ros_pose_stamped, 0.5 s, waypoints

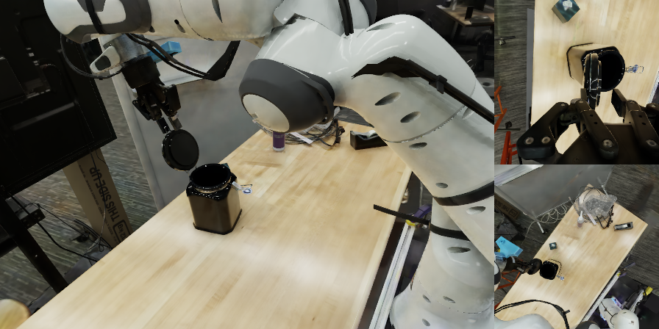R 637 10 276, -35 -4 -94, -93 -11 35, 37. Camera 112 421 599, 48 -66 -58, -83 -55 -6
pose: {position: {x: 0.6369, y: 0.0099, z: 0.2761}, orientation: {x: 0.736, y: -0.653, z: -0.117, w: 0.134}}
gripper: {position: 0.0366}

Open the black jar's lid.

pose: {position: {x: 0.6361, y: 0.0124, z: 0.2799}, orientation: {x: 0.736, y: -0.655, z: -0.112, w: 0.129}}
gripper: {position: 0.0364}
